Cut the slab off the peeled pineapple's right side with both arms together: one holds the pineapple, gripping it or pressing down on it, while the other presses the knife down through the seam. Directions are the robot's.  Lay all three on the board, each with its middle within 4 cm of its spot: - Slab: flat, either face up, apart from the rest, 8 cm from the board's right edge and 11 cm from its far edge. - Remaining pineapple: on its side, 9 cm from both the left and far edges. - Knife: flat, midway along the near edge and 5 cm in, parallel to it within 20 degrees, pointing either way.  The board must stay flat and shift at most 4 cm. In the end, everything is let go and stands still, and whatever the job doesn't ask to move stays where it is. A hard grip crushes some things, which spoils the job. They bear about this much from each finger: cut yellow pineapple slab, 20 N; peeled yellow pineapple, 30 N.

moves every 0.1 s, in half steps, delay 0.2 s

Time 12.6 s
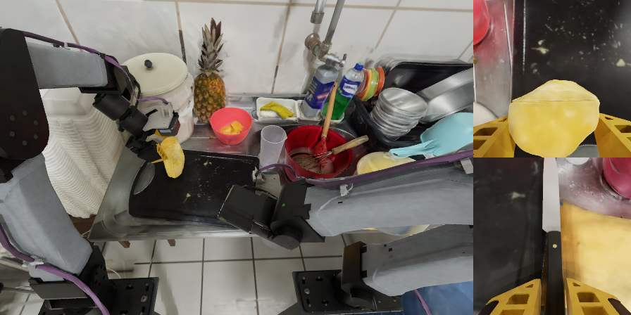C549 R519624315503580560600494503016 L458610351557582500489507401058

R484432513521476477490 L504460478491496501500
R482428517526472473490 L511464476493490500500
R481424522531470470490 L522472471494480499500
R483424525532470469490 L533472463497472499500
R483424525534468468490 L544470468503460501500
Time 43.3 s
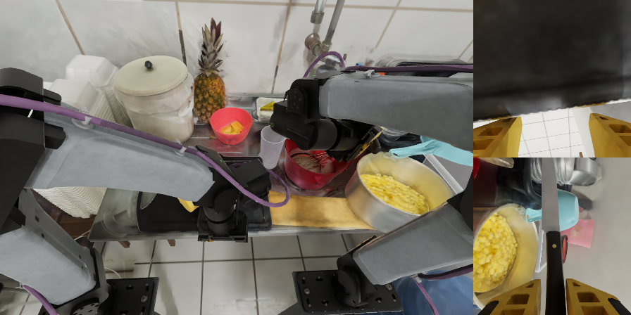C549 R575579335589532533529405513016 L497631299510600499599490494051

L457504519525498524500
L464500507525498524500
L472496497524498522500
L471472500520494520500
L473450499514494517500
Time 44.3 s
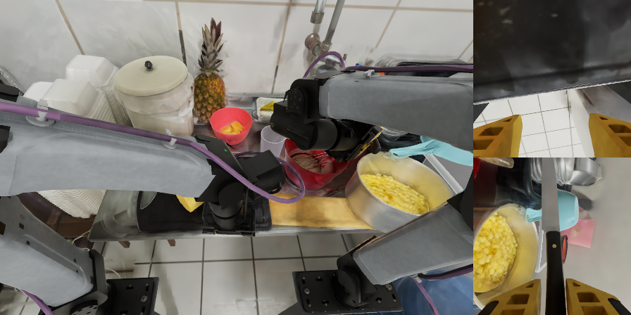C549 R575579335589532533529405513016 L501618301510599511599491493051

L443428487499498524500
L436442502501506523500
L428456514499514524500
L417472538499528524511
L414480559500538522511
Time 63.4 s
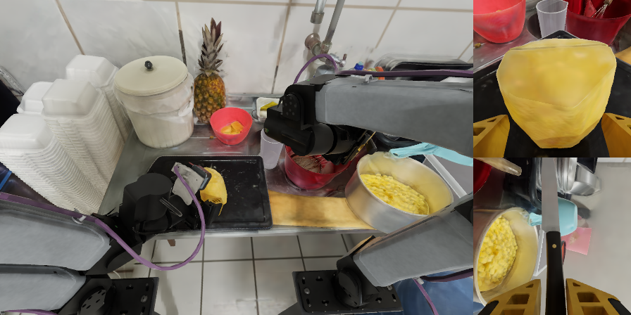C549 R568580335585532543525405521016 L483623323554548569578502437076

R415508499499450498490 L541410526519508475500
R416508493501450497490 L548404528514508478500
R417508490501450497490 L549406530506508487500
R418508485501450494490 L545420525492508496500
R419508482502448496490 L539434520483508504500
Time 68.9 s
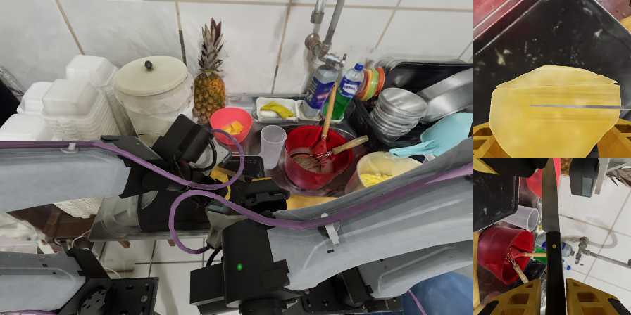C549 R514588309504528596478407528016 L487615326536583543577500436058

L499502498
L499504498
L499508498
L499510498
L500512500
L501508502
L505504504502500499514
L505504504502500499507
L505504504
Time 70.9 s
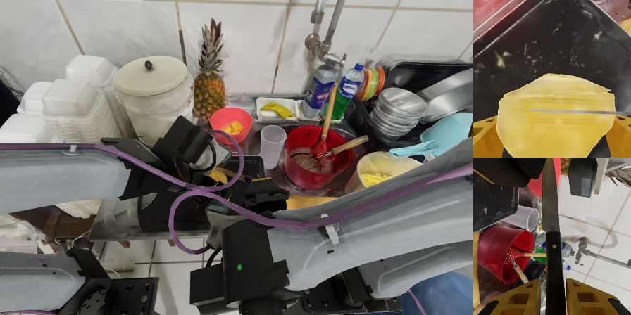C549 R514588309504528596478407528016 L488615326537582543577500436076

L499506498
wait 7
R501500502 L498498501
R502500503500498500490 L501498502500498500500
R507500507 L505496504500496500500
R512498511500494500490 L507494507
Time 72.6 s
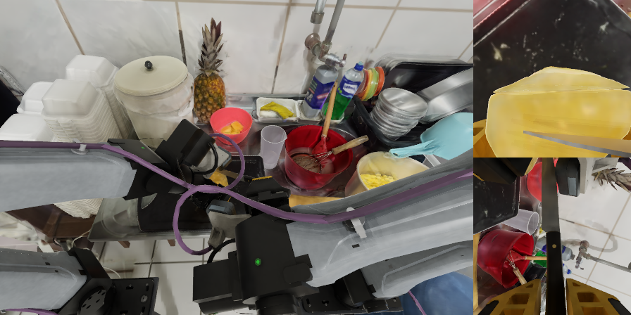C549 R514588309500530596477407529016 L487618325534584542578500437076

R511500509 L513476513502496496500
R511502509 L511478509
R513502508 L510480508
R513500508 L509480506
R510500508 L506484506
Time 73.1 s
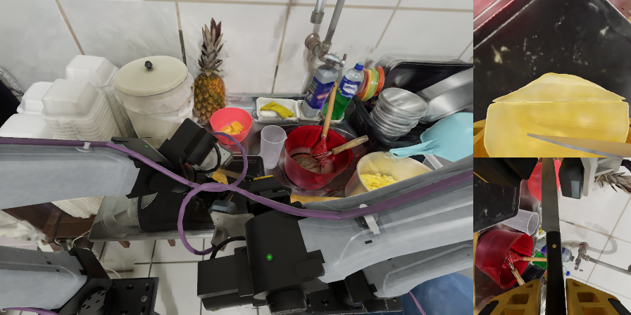C549 R515588310499529596476407528016 L488617326534584543578500438076

R505498504 L503494501
hold
L498502497
hold
hold
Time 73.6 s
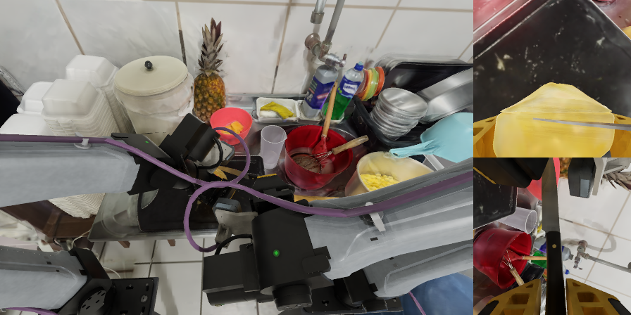C549 R516588311499528596476407527016 L489615327534583544579500439076

hold
hold
L501498502502500499495
L500500500502500499495
L500500500502500499493
L500500500502500499494
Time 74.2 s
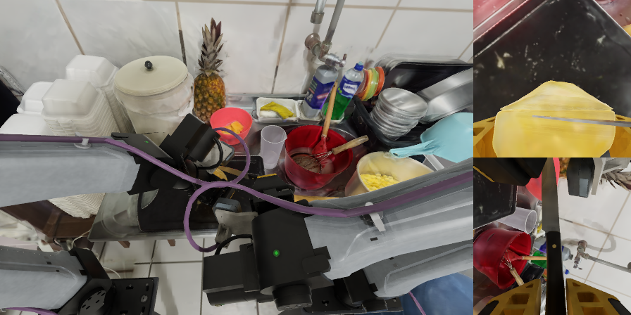C549 R516588311499528596476407527016 L489615327534583544579500439072

hold
hold
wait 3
L500500500500500500495
L500500500500500500495
L500500500500500500493
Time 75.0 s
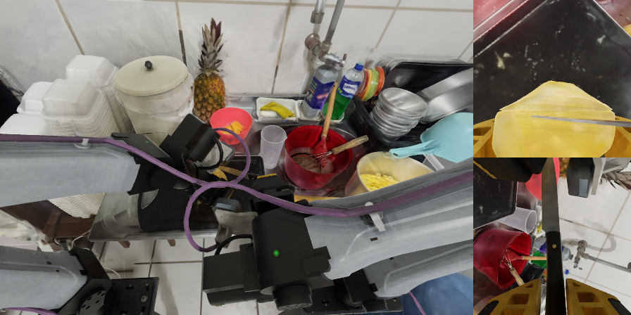C549 R516588311499528596476407527016 L489615327534583544579500439065

L500500500500500500493
L500500500500500500495
L500500500500500500495
L500500500500500500506
hold
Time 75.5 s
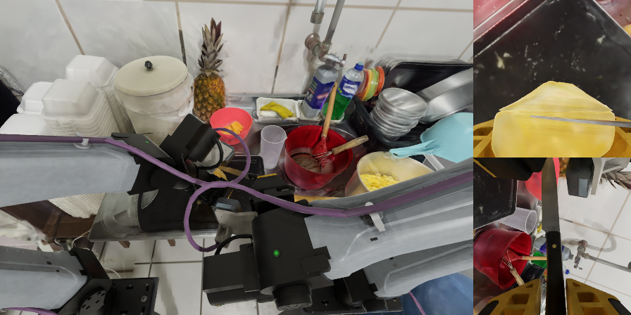C549 R516588311499528596477407527016 L489615327534583544579500439063

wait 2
R500502500
R500504500
R499508498
R499510498
R498510497
R497512499
R496514498
R496514498
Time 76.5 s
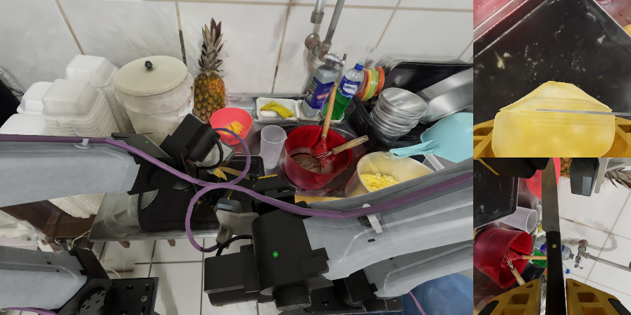C549 R516589311500528596476407527016 L489615327534583544579500439063

R493520500
R493522500
R492520498
R490518499
R490520499
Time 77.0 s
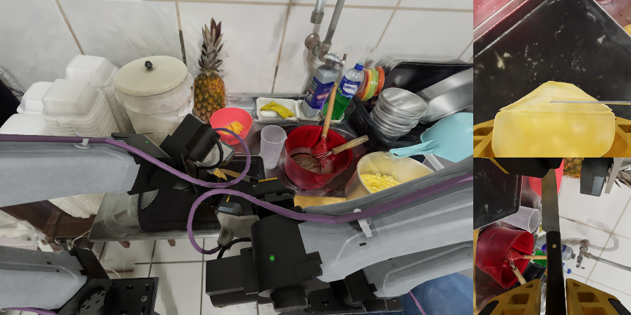C549 R517591311500527596476407527016 L489615327534583544579500439063

R490520499
R490522499
R490524499
R491522497
R491518497493498500490
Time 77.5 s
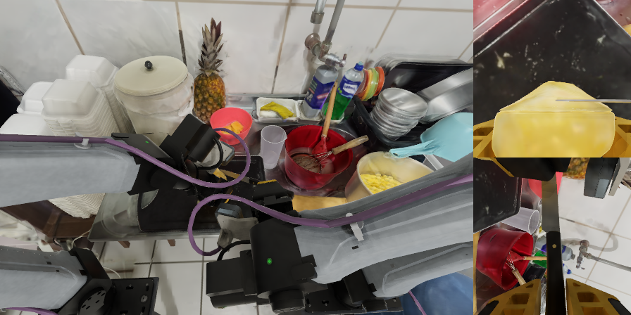C549 R517593311500526597476406525016 L489615327534583544579500439063

R491516497493498500490
R492516498493500500490
R492514496493500500490
R492514496493500500490
R492512496493500500490
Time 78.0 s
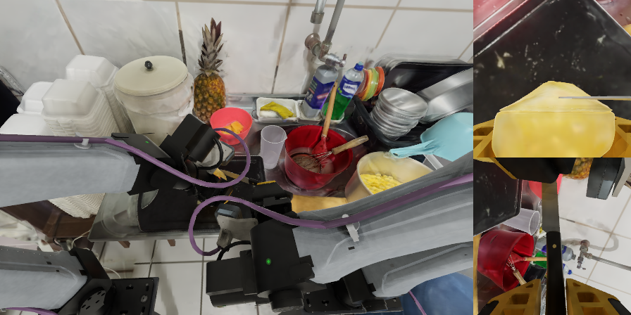C549 R517593312500525597477406524016 L489615327534583544579500439063

R493512497493500500490
R495512496493500500490
R497512495494500499490
R497510495
R498508497
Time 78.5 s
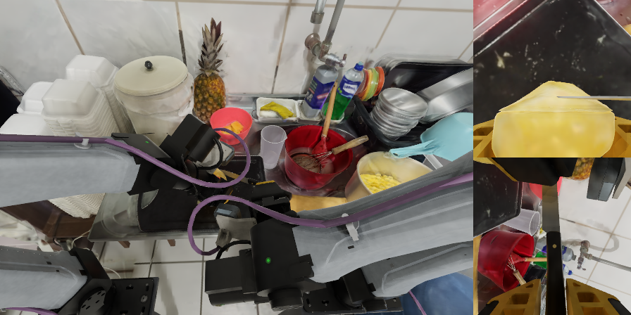C549 R516594312500526597477406525016 L489615327534583544579500439063

R499506496
R499504496
R501502497
hold
hold
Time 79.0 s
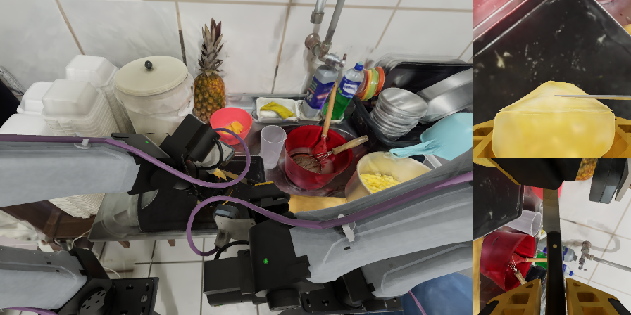C549 R516595312499526596477406526016 L489615327534583544579500439063

R501498497
R501494497
R502482499
R502470499
R503460501
R504450502
R504452502
R504452502506496501490
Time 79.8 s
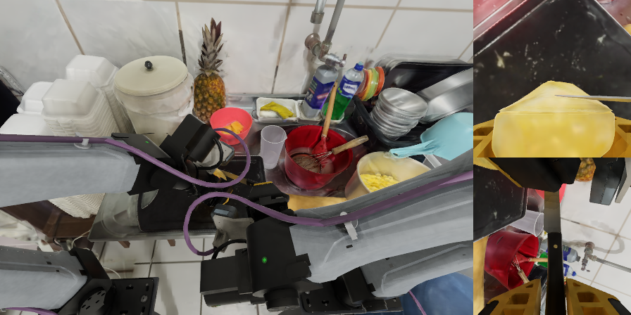C549 R515594311501531595477407530016 L489615327534584543579500439063

R502456503508492502490
R502460503509490503490
R499462503511492505490
R498468504511492505490
R496472505512494507490
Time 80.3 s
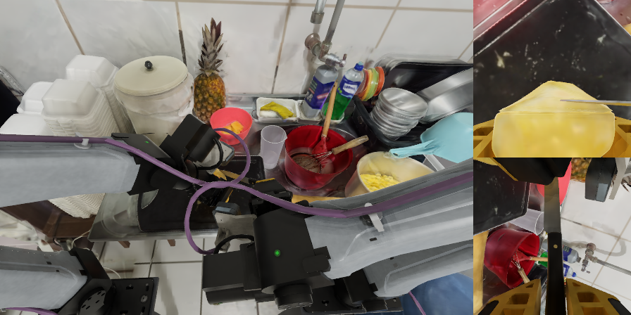C549 R516591310499534594475409533016 L489615327534584543579500439063

R496474505512494507490
R496482505513496508490
R496488505513498508490
R496494505513498508490
R496498505512500507490
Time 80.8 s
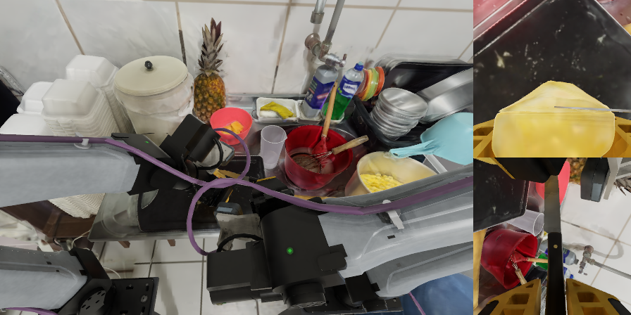C549 R516590310497534594473409532016 L489615327534584543579500439063

R496498505510500508490
R496498505510500508490
R496498505510500508490
R497498507509500506490
R496498505507502507490
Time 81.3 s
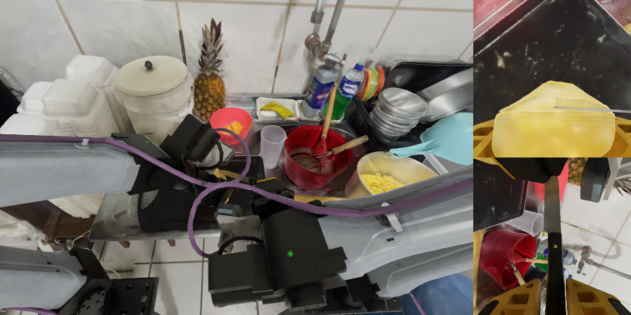C549 R516590310496532595473409530016 L489615327534584544579500439063

R496496505507502507490
R496496505507502507490
R496496505506500506490
R499494506507500503490
R501494504
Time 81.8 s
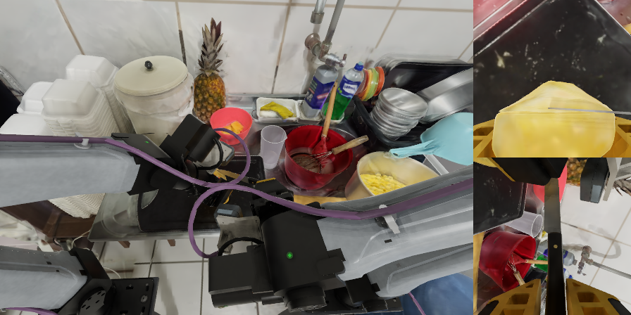C549 R516591310496531595475408529016 L489615327534584544579500439063

R502492503
R505492504
R508492504504502495490
R508494504504502495490
R508494504504502495490
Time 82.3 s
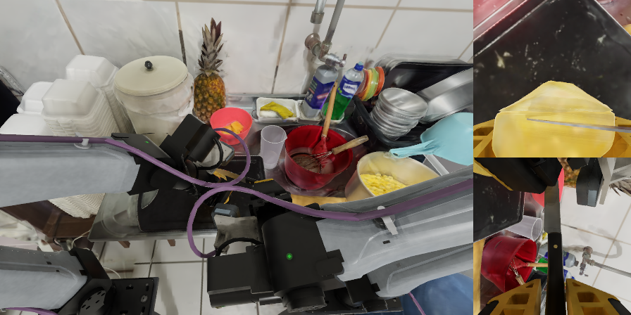C549 R515591310494530595478407529016 L489615327534583544579500439063

R507494503
R507496503
R504496502
R503496501
hold
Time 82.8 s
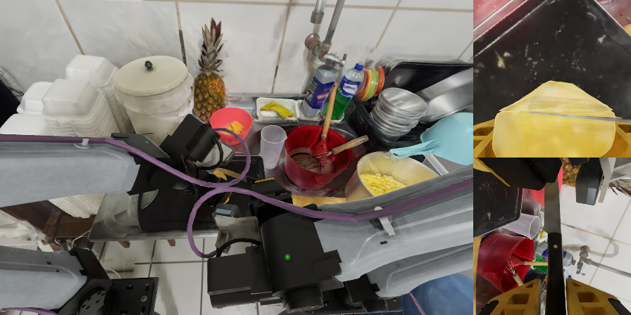C549 R515590310495529596476407527016 L489615327534583544579500439063

hold
hold
R496498501
R496498501
R496498501
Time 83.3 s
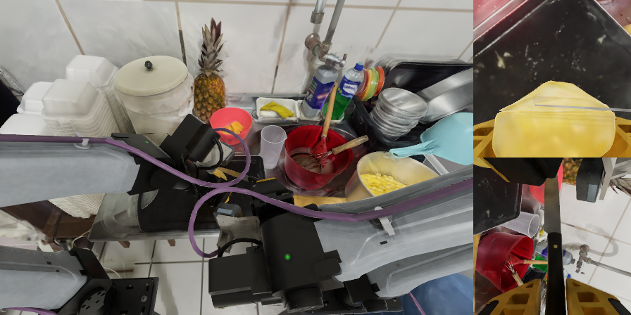C549 R516590310496529596476407527016 L489615327534583544579500439063

R496498501498498501490
R497496502497496499490
R497496502496494501490
R498496504495494503490
R499498503495494503490
R499504503496496501490
R501510502494498499490
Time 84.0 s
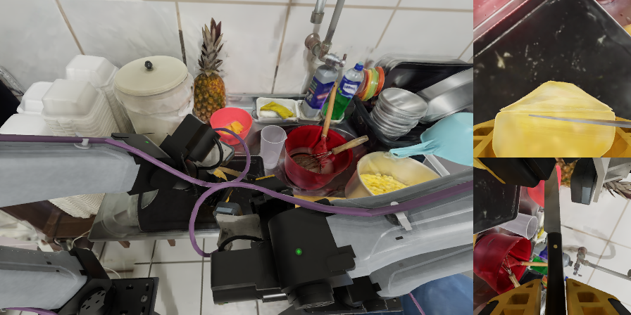C549 R515588311493529595475407527016 L489615327534583544579500439063

R504514502
R504514499
R504514499494498502490
R504514499495498503490
R504514499494500502490
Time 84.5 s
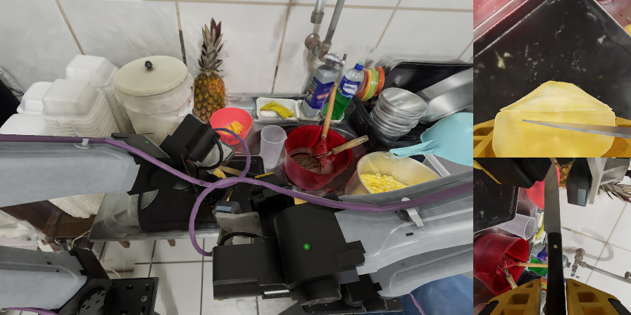C549 R515587311493529595473407526016 L489615327534583544579500439063

R503514501
R502510499
R502508499
R500504500
hold
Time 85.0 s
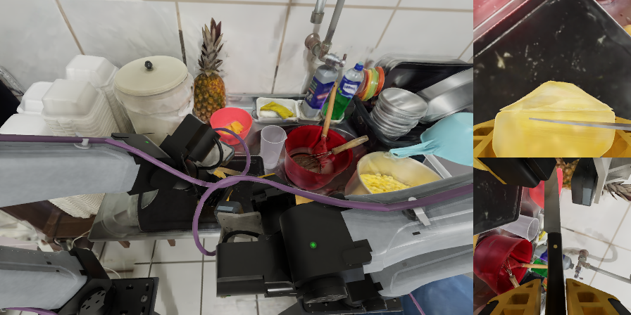C549 R515589311492532595474408529016 L489615327534583544579500439063

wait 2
R500502500
hold
R500506500
R500510500
R500512500
R498514501
R498514501
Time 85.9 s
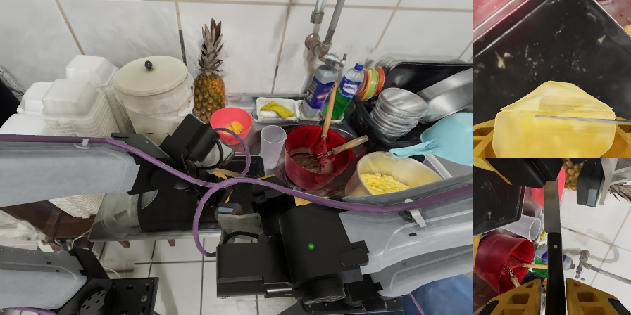C549 R515590311492532594473408529016 L489615327534583544579500439063

R498514501
R497514502
R497514502
R498512501
R498510501
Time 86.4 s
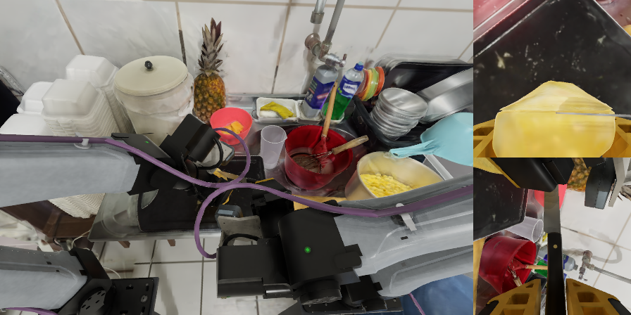C549 R515593311492532594474408529016 L489615327534583544579500439063

R500506500
R500504500
hold
hold
hold
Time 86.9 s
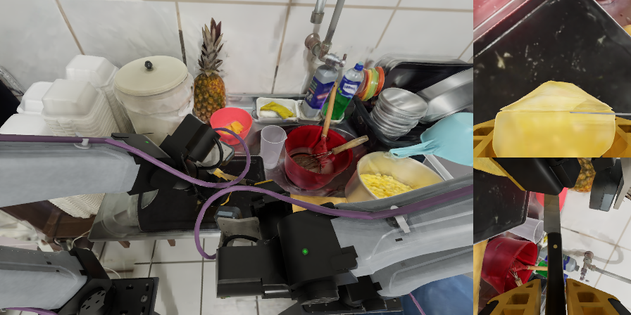C549 R515594311492532594474408529016 L489615327534583544579500439063

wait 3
R498504501
R497506502
R493514507
R488520511500498500490
R484526513
R481528515
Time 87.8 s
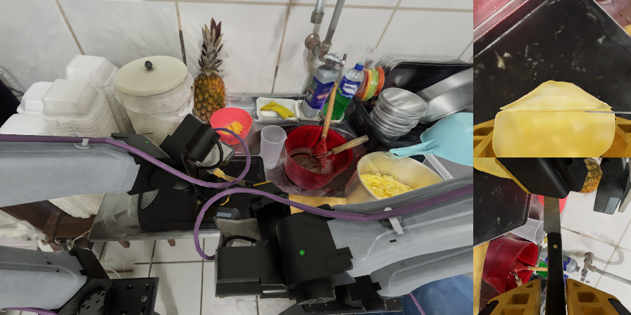C549 R514596312492532594474408529016 L489615327534583544579500439063

R481530515500496500490
R481530515
R483528511
R478524507500496507490
R480522506499496510490
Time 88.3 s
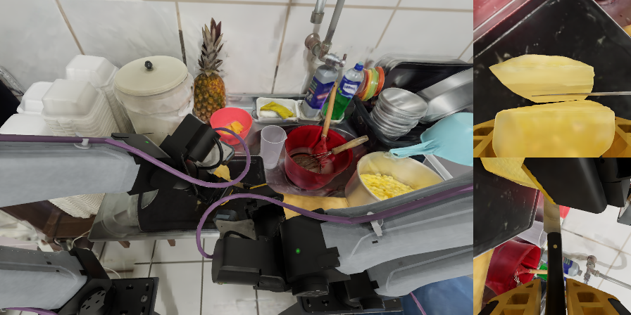C549 R514603315493531595469409528016 L489615327534583544579500439063

R484522506499496510490
R487520506498498511490
R484518506498498511490
R483514504498498511490
R485512503498498511490
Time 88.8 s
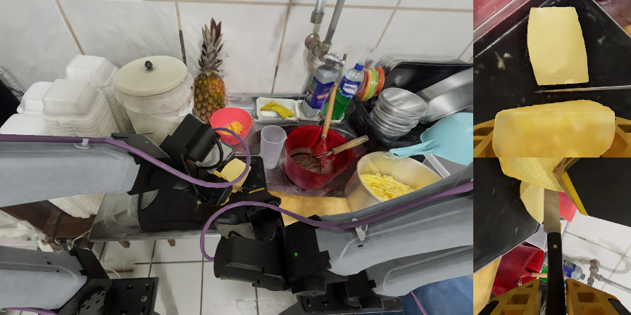C549 R514609316492531595468409527016 L489615327534583544579500439063

R485510503498498511490
R488510503499498510490
R488508503499498510490
R487506502499498510490
R485500503498498511490
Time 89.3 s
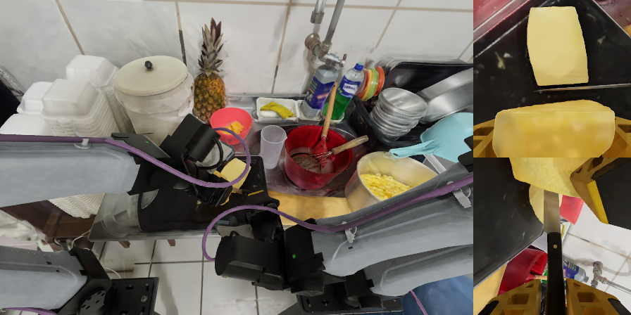C549 R514612317491531595468409527016 L489615327534583544579500439063

R487498502498498511490
R488498501498498508490
R487496499498498508490
R489496498498498508490
R490496499498500508490
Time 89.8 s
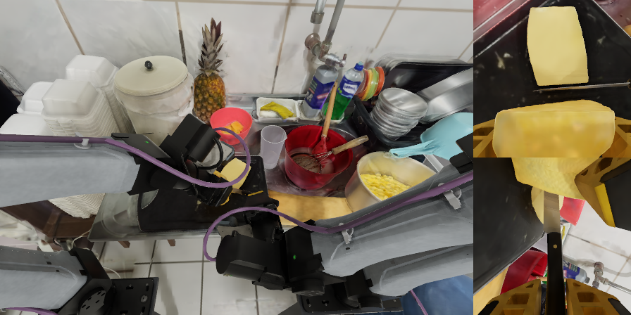C549 R514613317491531595469409527016 L489615327534583544579500439063

R493496500500500507490
R493496500
R494496499
R497498499
hold
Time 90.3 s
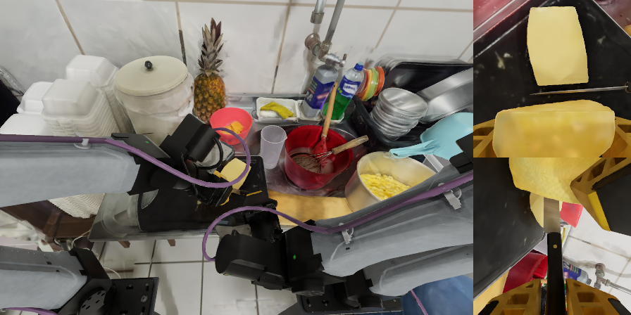C549 R513613317489532594472408528016 L489615327534583544579500439063

hold
R499496498500500500508 L500494500
R501494497 L499490498
R507488496 L499474498
R512482492 L496460498
R512478489 L492452498498502501500
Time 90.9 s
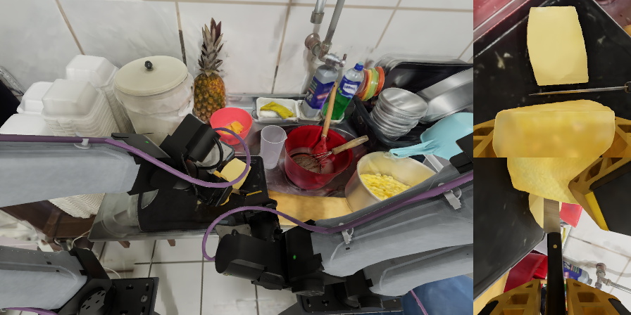C549 R513613317490532594473408528016 L489615327533584543579500439063

R512476489 L491444504501502502500
R510480493 L480454513496508508500
R508484497 L469468518488512515500
R501488497497500499500 L452486522478516524500
R494488499493498504500 L446506519471520532500
